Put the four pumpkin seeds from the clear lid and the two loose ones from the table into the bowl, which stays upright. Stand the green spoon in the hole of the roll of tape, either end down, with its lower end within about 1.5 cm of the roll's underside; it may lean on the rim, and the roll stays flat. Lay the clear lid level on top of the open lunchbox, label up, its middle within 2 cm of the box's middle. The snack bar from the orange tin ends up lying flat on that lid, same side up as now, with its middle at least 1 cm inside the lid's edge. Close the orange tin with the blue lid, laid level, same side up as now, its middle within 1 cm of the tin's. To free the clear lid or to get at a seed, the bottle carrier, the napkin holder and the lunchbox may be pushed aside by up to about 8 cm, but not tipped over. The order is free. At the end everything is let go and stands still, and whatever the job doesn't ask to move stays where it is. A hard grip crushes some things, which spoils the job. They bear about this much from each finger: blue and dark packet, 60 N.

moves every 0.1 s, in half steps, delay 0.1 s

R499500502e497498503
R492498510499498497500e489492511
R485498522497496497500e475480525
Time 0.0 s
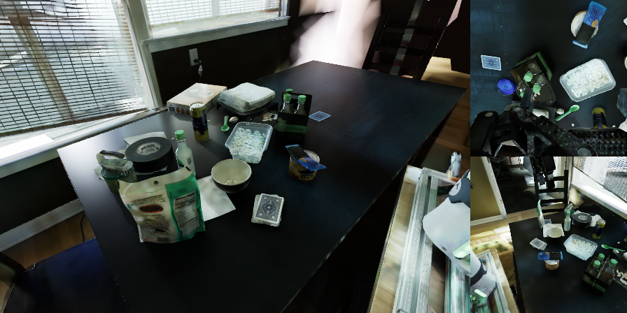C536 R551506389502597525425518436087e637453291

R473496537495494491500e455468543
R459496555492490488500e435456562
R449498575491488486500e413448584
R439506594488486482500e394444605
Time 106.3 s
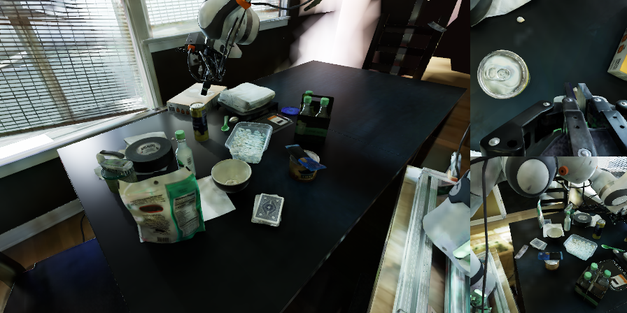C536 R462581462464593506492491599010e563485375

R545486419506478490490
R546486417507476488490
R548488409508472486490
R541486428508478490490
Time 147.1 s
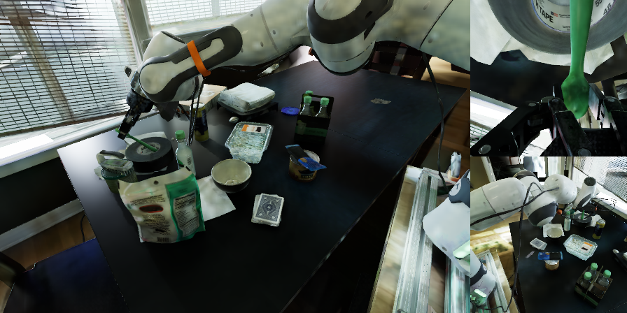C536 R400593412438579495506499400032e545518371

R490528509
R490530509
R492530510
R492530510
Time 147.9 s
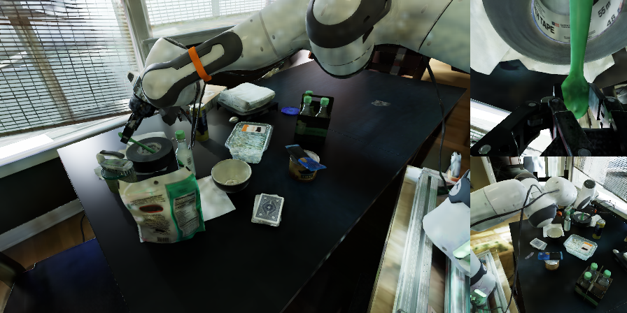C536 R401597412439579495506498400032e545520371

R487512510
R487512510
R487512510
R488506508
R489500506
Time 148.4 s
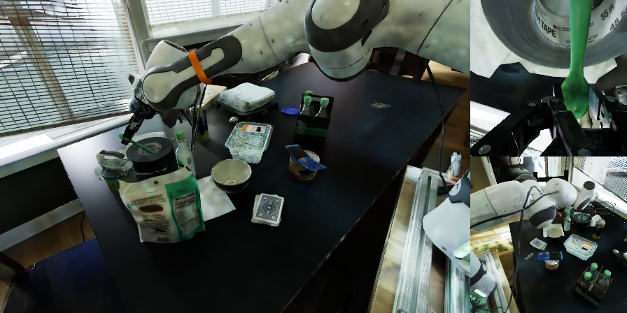C536 R400599412438578496505500400032e544522370

R491496505
R497496503
R501496503
hold
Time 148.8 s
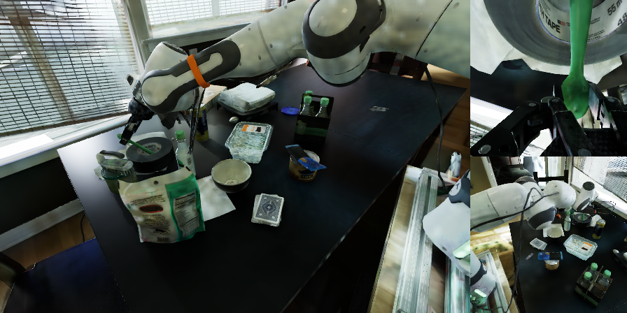C536 R399599413437578498505501400032e544523369

hold
hold
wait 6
R503500499499500497514
R503500499499500497514
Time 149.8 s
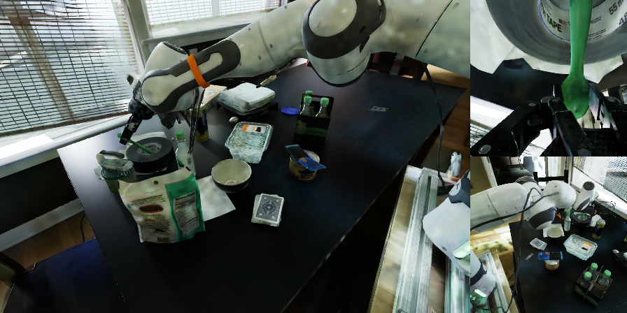C536 R399599413437578498504501400034e544524369

R503500499499500497514
R503500499499498497508
hold
hold
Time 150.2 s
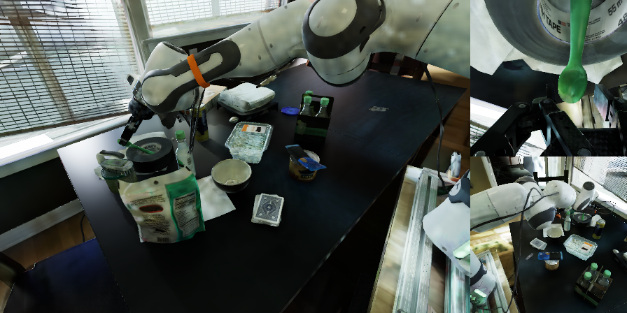C536 R399599413438578497505500400046e544523369

hold
hold
hold
hold
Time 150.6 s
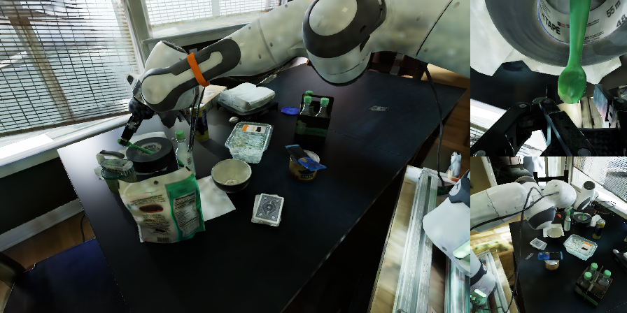C536 R399599413439579497505500400045e544523369

hold
R515474500
R534448501
R549424500499500502478
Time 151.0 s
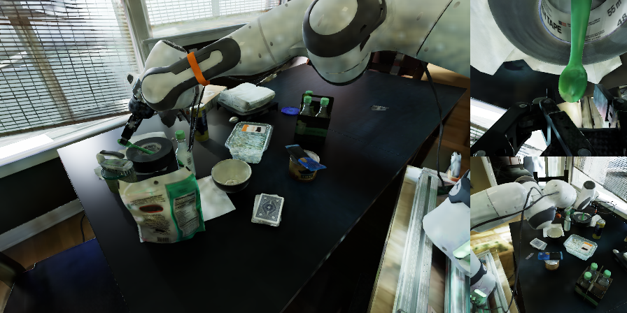C536 R400597414438579497505501400045e545520371

R563410497498500499478
R556434490498500499481
R543462483499500497491
R528490477
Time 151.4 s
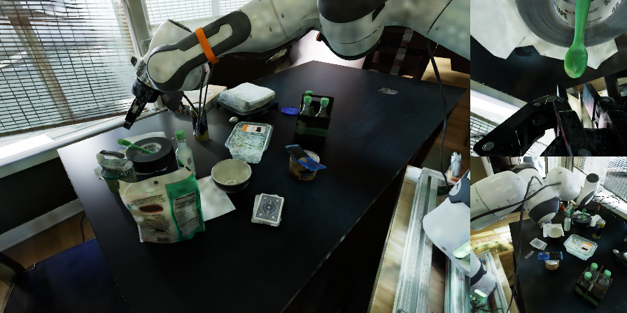C536 R406585416438579497506501400023e550510375

R516504476
R509506482
R507504488
R507500494
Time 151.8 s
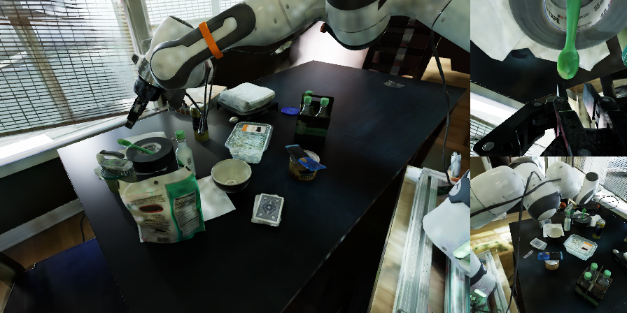C536 R407586414439579497506500400024e552506376

R505498498
R503496499
hold
hold
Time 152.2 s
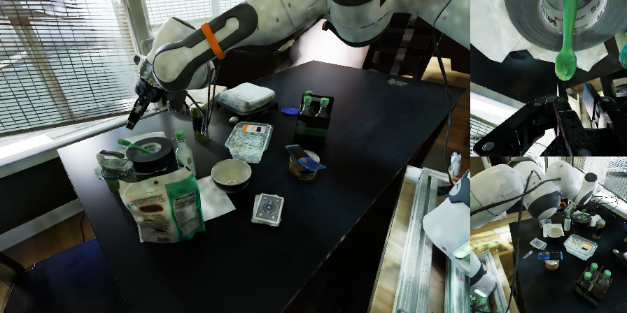C536 R408585413438579497505500400024e553505376

hold
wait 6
R497502501502498501500e498504499
R499504502506492500500e500504500
R503506503516482498500e499504502
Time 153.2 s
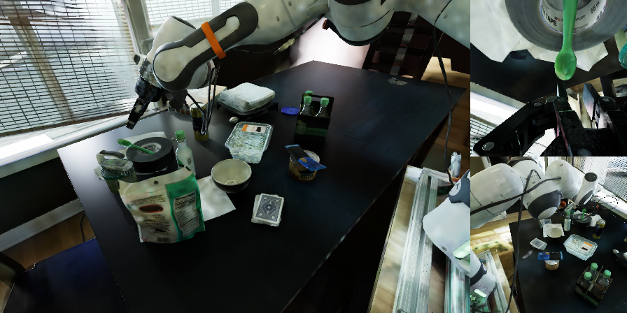C536 R408585413439579497505501400024e553505376

R507510505526470495500e501504503
R512514507535460492500e503504503
R520518510543450489500e504504506
R525522514549440485500e506504507
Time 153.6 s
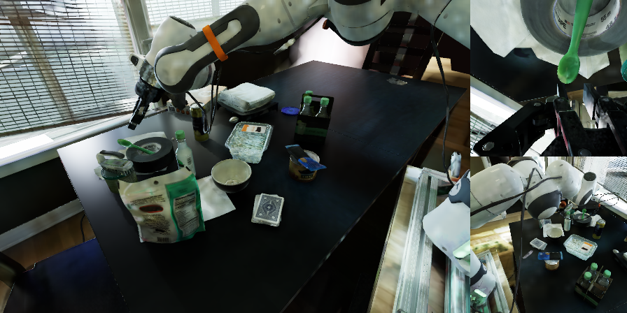C536 R409587414442581501525519405024e553505376

R529524518554432483500e507504509
R534524524559426480500e509504510
R536524529563420477500e511504511
R539524532563416475500e512504513
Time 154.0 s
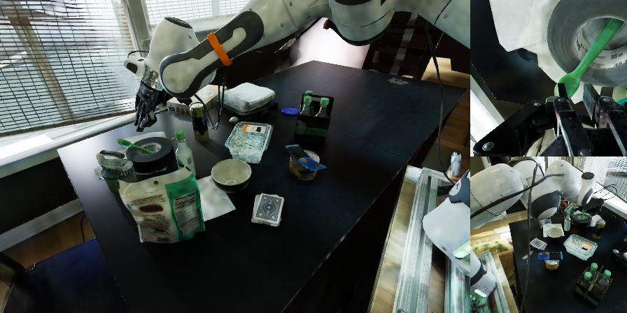C536 R414591418449585508558542430024e554505377

R540522535565412472500e512502513
R541520538564410469500e512502513
R542518540563410467500e514502514
R541514542561412466500e514502514
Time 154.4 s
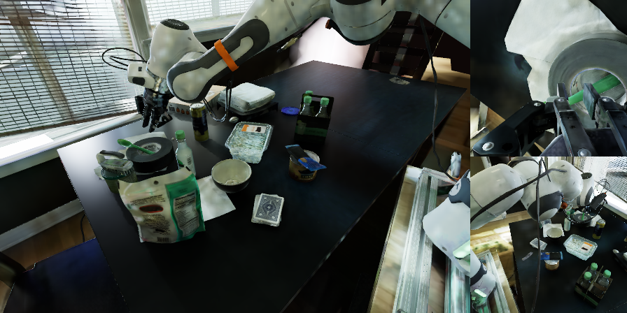C536 R420594424457588519586546479024e555505378

R541510544559414465500e514502514
R538508545555418464500e514502514
R537506542551424462500e512502513
R534504539545430462500e513502511
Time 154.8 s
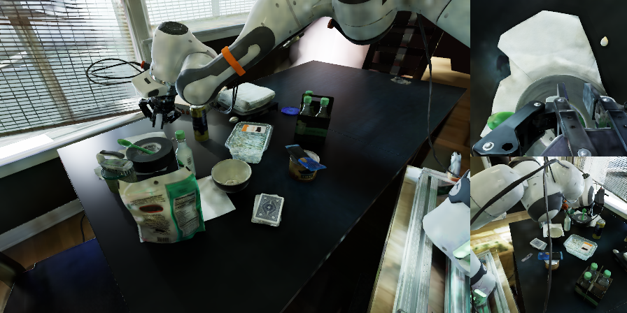C536 R425595431463588529592531522024e556504379

R531504536540438464500e513504511
R528502533534446468500e511504511
R523502528525454473500e511504511
R520502521520464478500e511504511
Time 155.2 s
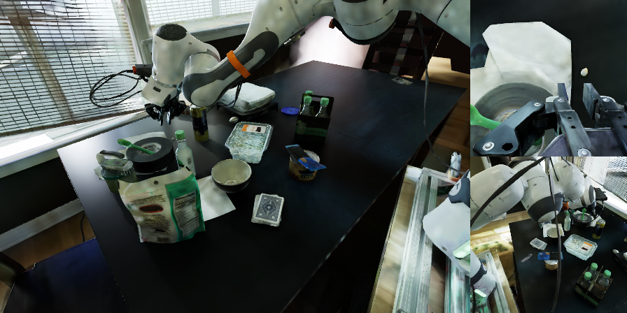C536 R429595437468586539585508552024e557504380

R515502512511476483500e509504510
R509502504504486489500e508504507
R505502498498492493500
R503502497497494497500
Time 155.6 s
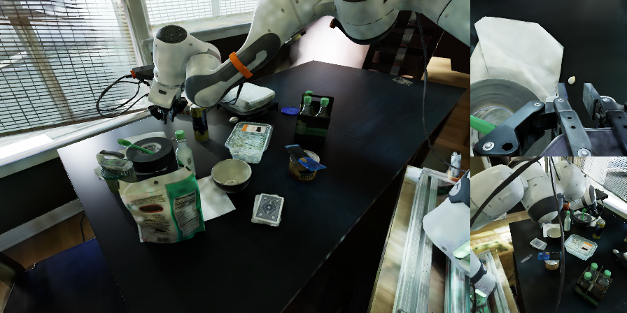C536 R430595439469586542580499560024e557504380

R503502497496496499500
R503502497
R503504497
R503504499
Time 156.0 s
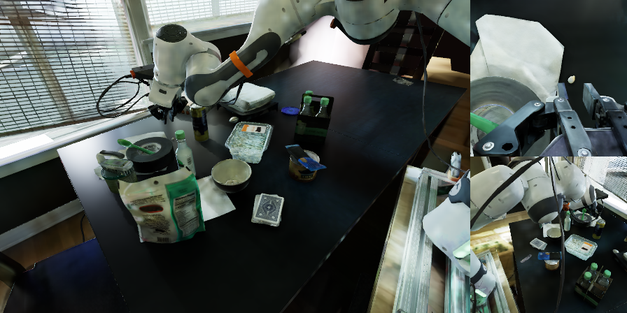C536 R430595439469586541579499561024e557504381

R501506498
R500504500
hold
hold
